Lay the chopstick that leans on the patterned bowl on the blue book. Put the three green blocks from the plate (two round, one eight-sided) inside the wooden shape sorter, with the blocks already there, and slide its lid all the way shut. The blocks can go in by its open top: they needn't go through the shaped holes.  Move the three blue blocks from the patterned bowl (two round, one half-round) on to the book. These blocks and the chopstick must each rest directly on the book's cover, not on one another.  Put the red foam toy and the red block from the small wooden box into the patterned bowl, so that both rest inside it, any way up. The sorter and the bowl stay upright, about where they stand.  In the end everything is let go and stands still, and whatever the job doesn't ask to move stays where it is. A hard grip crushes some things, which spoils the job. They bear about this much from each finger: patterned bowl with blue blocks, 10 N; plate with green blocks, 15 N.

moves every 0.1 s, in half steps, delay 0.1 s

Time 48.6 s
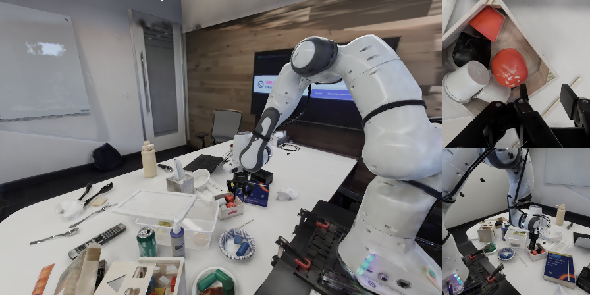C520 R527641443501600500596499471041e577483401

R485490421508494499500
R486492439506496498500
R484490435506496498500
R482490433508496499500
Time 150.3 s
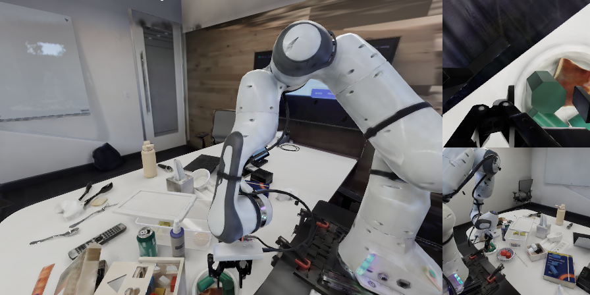C520 R512654346503595469400500491063e545488372

R500500502500500500460
R500500502500500500460
R500500502500500500460
R500500500500500500461
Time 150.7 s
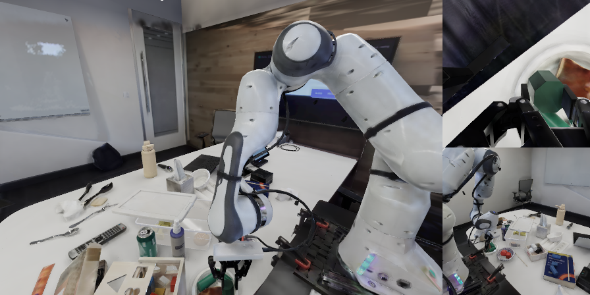C520 R512654346503595469400500491039e545488372

R500500500500500500461
R500500500500500500461
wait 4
R508480501498500496490
R516460499
R516430499500492494490
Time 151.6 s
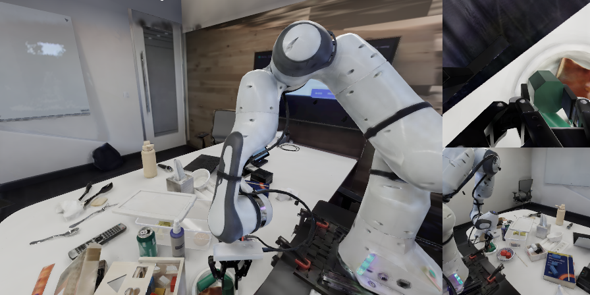C520 R512654346503595469400500491039e545486370

R516400497502484494490
R512382495506470494490
R511372493508458497490
R509376489510452497490
